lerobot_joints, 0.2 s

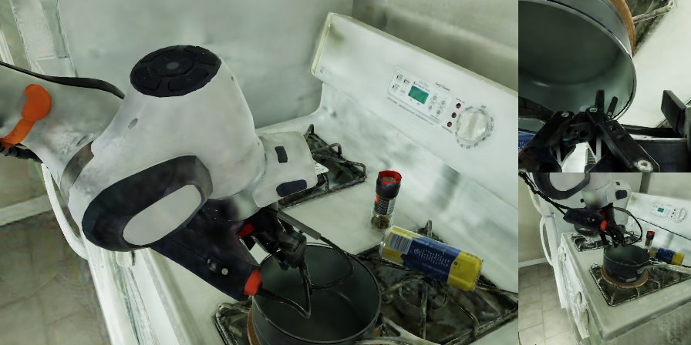R joints 19 -19 -24 -148 0 153 -19, 512 -19 137, 39 10 -92, -23 97 1, 58. Camera 216 -362 594, 51 63 -58, 78 -63 0
{"j1.pos": 19.3, "j2.pos": -19.5, "j3.pos": -23.9, "j4.pos": -148.0, "j5.pos": 0.1, "j6.pos": 152.8, "j7.pos": -19.1, "grip.pos": 66}

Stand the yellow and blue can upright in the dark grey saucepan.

{"j1.pos": 16.8, "j2.pos": -23.0, "j3.pos": -23.0, "j4.pos": -143.5, "j5.pos": -0.5, "j6.pos": 143.8, "j7.pos": -15.2, "grip.pos": 100}
